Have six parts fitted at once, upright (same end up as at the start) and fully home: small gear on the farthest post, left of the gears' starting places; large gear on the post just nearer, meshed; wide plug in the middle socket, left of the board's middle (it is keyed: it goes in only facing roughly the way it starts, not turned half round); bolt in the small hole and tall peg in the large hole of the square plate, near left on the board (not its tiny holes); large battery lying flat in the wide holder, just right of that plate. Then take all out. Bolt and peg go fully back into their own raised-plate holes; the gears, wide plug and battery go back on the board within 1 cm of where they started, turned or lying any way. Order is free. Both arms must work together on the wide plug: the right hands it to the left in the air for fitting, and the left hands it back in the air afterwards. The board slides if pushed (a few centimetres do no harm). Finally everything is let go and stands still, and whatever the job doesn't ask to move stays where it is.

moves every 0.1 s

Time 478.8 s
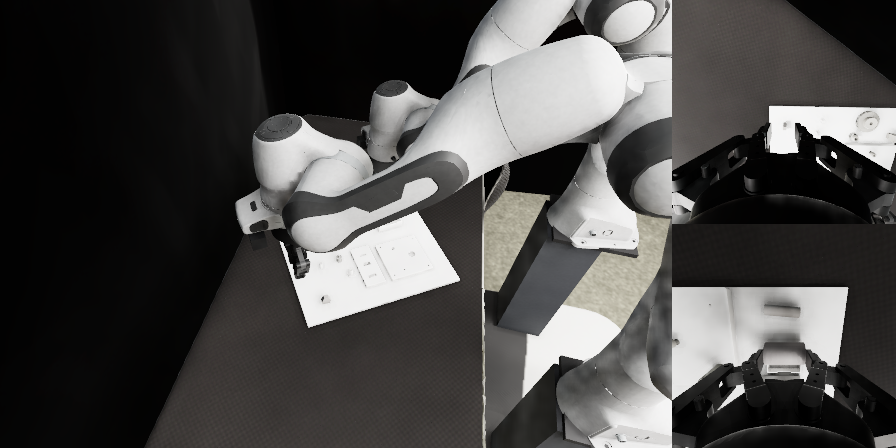C549 R530714460500600500594500533054e613572442 L481678377501600499466501594034e587570345

R500498500500500500530 L500500500500500500540
R500489500500500500530 L500500500500500500540
R500479500500500500523 L500500500500500500540
R500463497500500500514 L500500500500500500534
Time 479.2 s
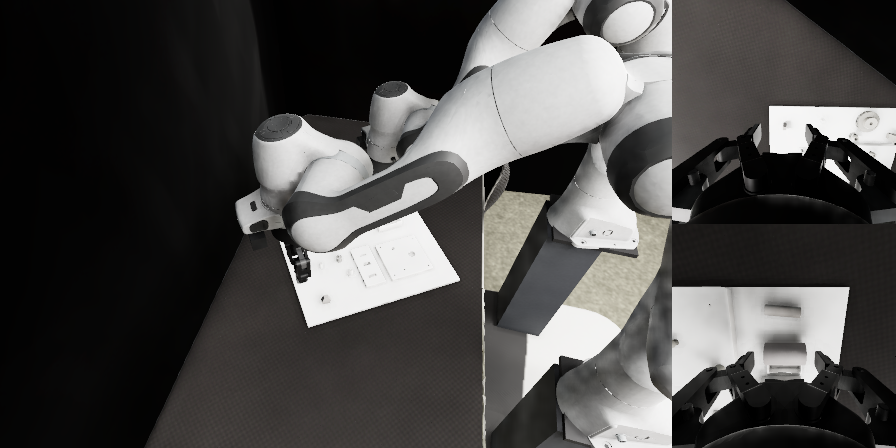C549 R530713460499600500594501534082e614571442 L481678377501600499466501594064e587570345

R503449494 L500500500500500500525
R506453495 L500500500500500500517
R513449489 L500500500500500500509
R518450484
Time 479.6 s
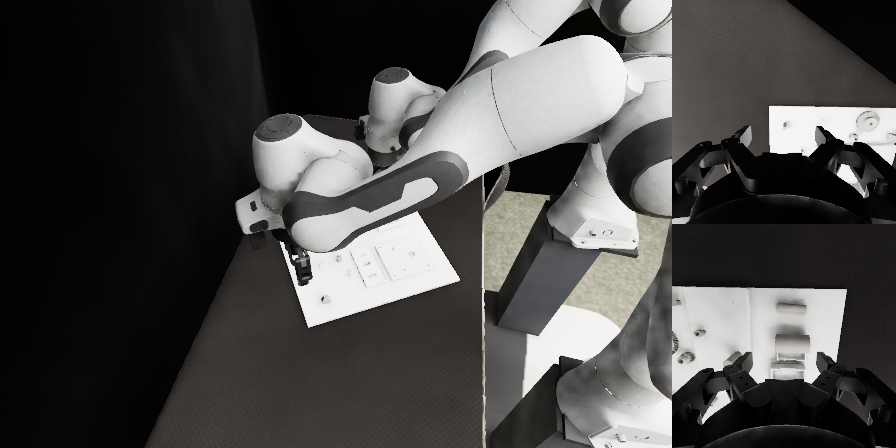C549 R528705458497600499594503535085e618568443 L481678377501600499466501594085e587570345

R523448478501502497500
R524458482501502497500
R526457482500502498500
R528456482500502498500
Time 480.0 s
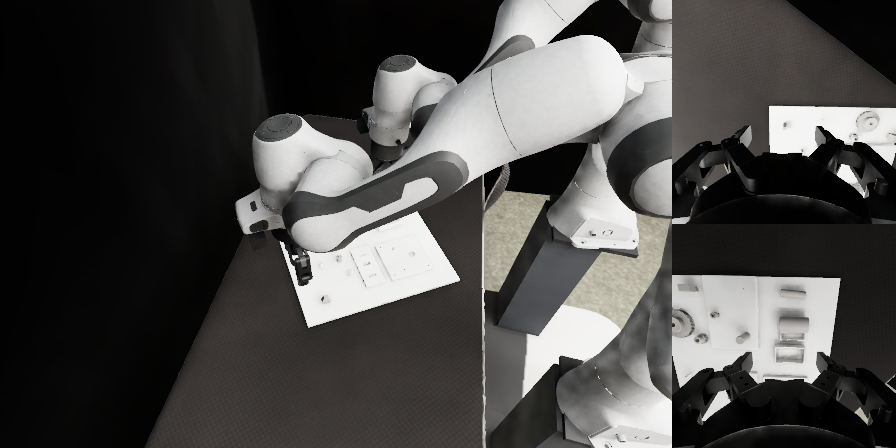C549 R530694450498600499593503535085e627564443 L481678377501600499466501594085e587570345

R529454482501503497500
R526459485501503497500
R525462486501502498500
R524466488501502498500
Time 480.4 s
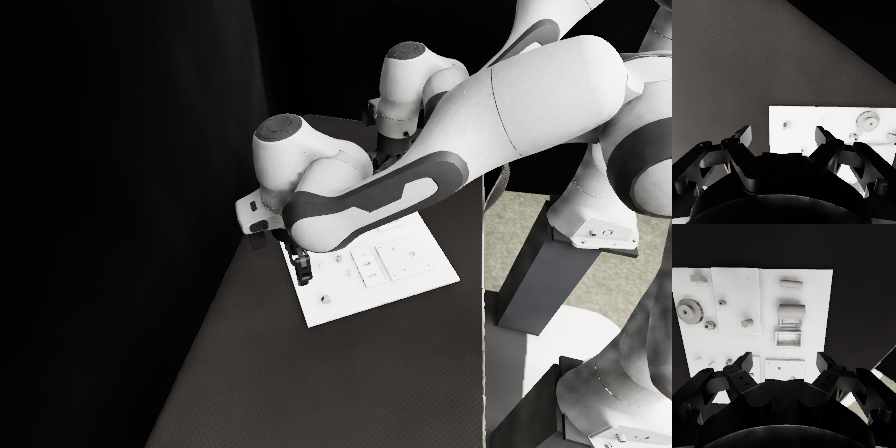C549 R532684445498600499594503535085e635560444 L481678377501600499466501594085e587570345

R524470490501502497500
R523473492501502497500
R522476494502502497500
R521479496502502498500
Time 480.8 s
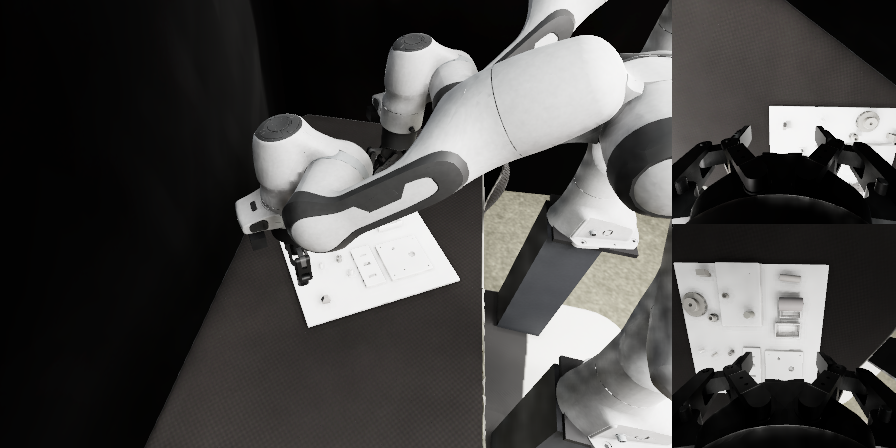C549 R534679441498600499594502535085e639559445 L481678377501600499466501594085e587570345

R520481497502503498500
R520482498502503498500
R519482498502502497500
R519482498502502497500
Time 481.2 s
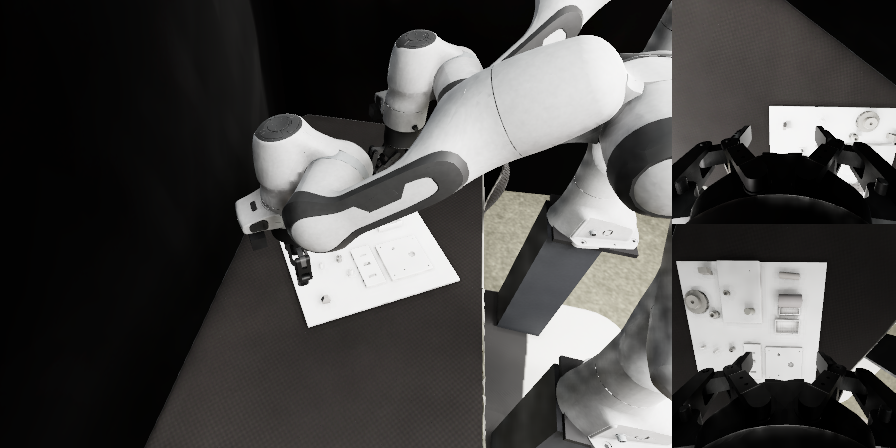C549 R535677439498600499594502535085e641558445 L481678377501600499466501594085e587570345

R518484500502502498500
R517486502502502498500
R516488503502502498500
R516490504502502498500
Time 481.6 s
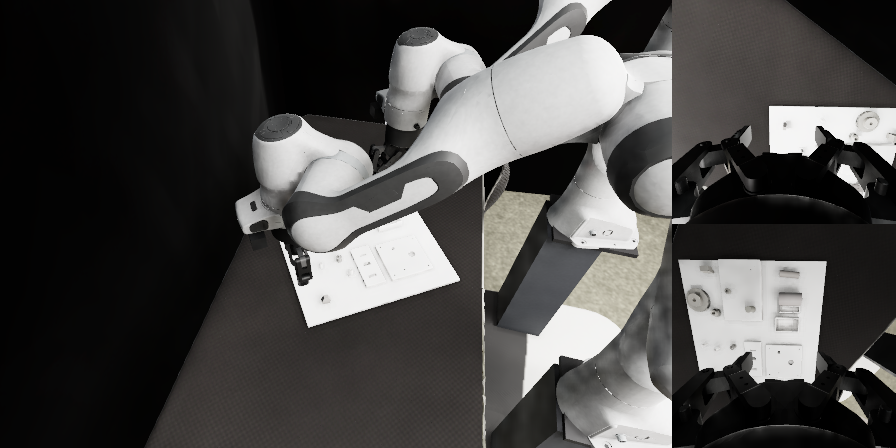C549 R535675439498600499594502535085e643558446 L481678377501600499466501594085e587570345

R516490504502502498500
R516490504502502498500
R514490503
R510492502
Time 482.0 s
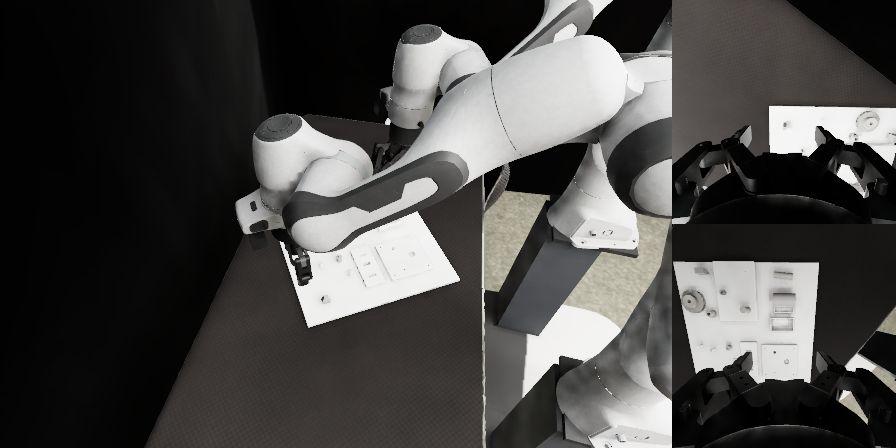C549 R538673439499600500594500534085e645558447 L481678377501600499466501594085e587570345

R506496501
R502499501
R500502501
R498503502
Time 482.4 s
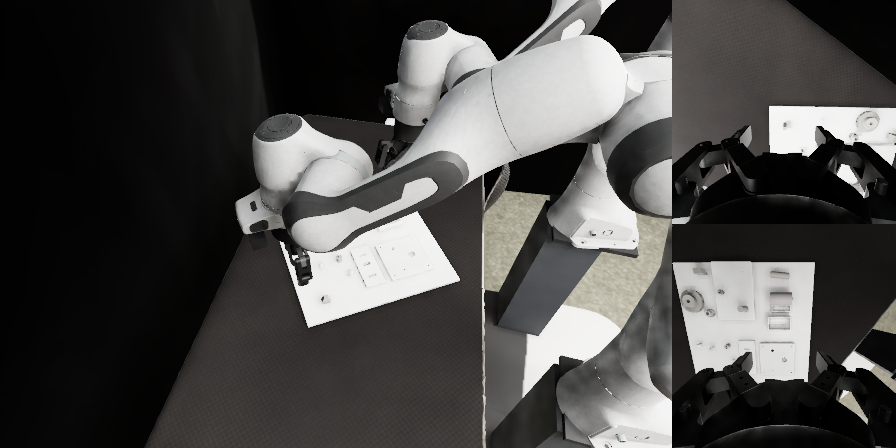C549 R540672439499600500594500533085e647557447 L481678377501600499466501594085e587570345

R497503501
R497502501
R496502500
R496502500
R496502500
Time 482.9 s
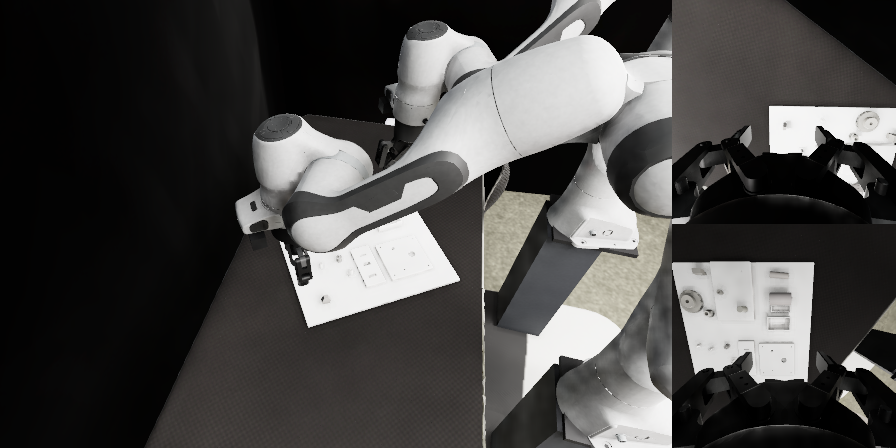C549 R540672440500600500594500533085e647557447 L481678377501600499466501594085e587570345

R496502500
R496501500
R496500500
R496499500
